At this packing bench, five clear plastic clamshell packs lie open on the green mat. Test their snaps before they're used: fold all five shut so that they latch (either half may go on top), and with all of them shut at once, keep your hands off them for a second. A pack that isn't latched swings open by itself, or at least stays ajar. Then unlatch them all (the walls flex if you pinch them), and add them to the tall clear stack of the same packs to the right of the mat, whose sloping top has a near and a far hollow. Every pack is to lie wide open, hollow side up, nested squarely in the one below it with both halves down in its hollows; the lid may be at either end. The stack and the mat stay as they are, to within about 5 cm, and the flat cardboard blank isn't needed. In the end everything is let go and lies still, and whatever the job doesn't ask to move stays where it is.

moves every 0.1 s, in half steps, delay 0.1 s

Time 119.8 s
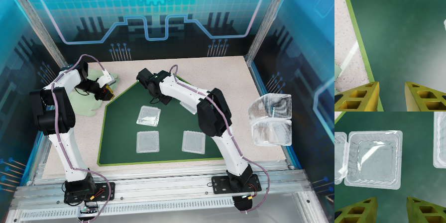C559 R507685388521584551575519437030 L439688389558578523548491413027

R506504496 L524460501523514487500
R502506496 L522462499519510489500
R500506496 L520464499517508489500
R498506496 L518468501513506489500
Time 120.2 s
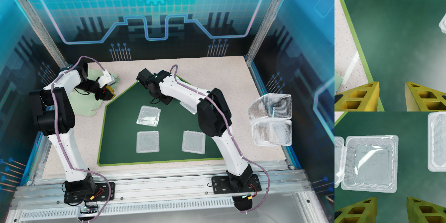C559 R508684388523583551575518436030 L440686389561575525543495410027

R498508494 L512478503508502492500
R498508496 L506494500502500494500
R500508496 L504502498
R500504498
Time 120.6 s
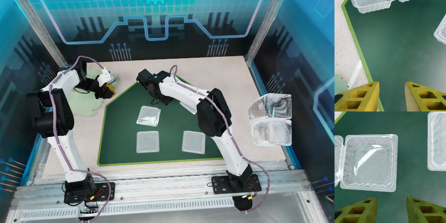C559 R508685387524583551575517437030 L442682390564571528541499409027

hold
L498504500
L498504500
hold
hold
L498504500
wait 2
R503516512500502500500
R511532525500504500500
R519560545498508500500
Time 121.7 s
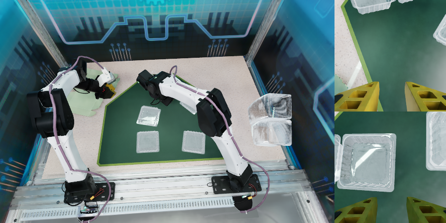C559 R508686387524583550575517437030 L442682390565571528541498409027

R526584560498510500500
R532582562498510500500
R525564556502506502500
R511540543
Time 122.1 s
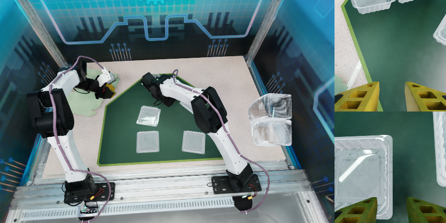C559 R513698393529583547572514432030 L442682390565571528541498409027

R504530534
R504530528
R511530525
R511526519
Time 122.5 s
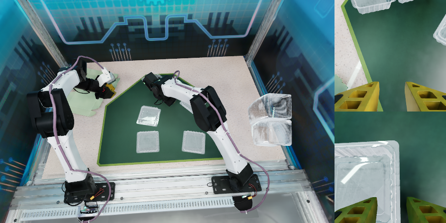C559 R513701397527583549572517433030 L442682390565571528541498409027

R509518515
R505514512
R505512510
R506512508
